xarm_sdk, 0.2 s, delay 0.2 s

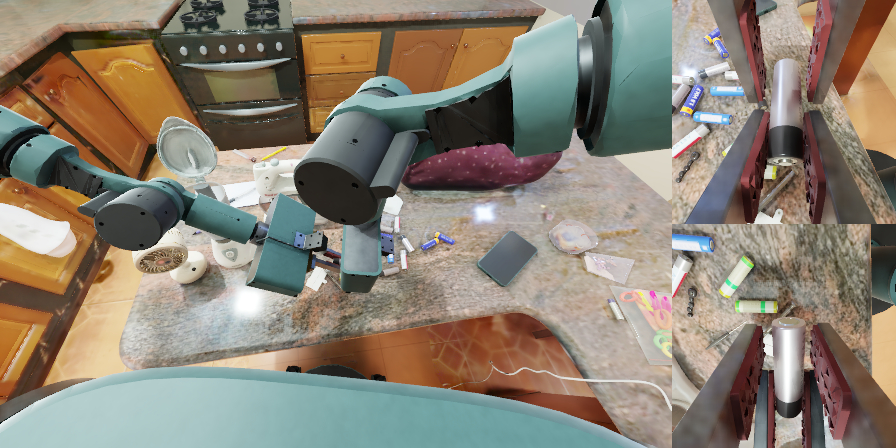R 382 -13 144, 1 0 -100, -100 -1 -1, 20. L 382 17 135, 0 -82 -57, -100 0 0, 14. Base. Head 5 57. Camera 211 7 523, 55 4 -83, 9 -100 1
right.set_servo_cartesian([382.5, -12.9, 144.2, -179.4, 0.1, -89.6])
right.set_gripper_position(199)
left.set_servo_cartesian([381.9, 16.9, 135.0, 180.0, -55.2, -90.0])
left.set_gripper_position(135)
base.move(0.0, 0.0, 0.0)
head.move(4.7, 57.2)

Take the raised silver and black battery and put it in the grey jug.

right.set_servo_cartesian([396.8, -34.6, 142.7, -179.7, 0.0, -89.4])
right.set_gripper_position(275)
left.set_servo_cartesian([380.7, 43.2, 151.0, 179.0, -53.9, -90.3])
left.set_gripper_position(0)
base.move(0.0, 0.0, -0.1)
head.move(4.7, 57.1)
